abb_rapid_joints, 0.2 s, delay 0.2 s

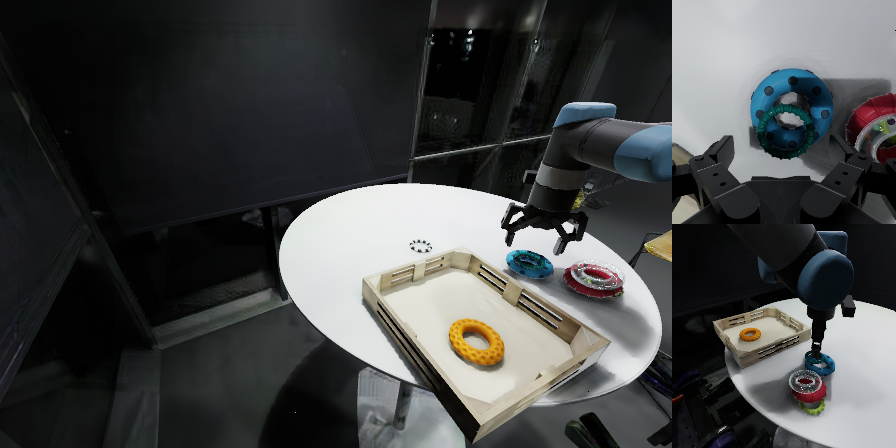R joints -204 -72 118 -136 -90 31, 514 -83 72, 0 -1 -100, -82 -58 0, 85. Camera 292 558 430, 76 -43 -49, -50 -87 -2
MoveAbsJ [-203.9,-71.7,118.1,-136.4,-90.2,30.9], vmax, fine, tool0;
g_MoveTo 84.6;

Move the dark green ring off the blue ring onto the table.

MoveAbsJ [-204.4,-68.8,119.6,-140.5,-90.1,30.5], vmax, fine, tool0;
g_MoveTo 73.6;
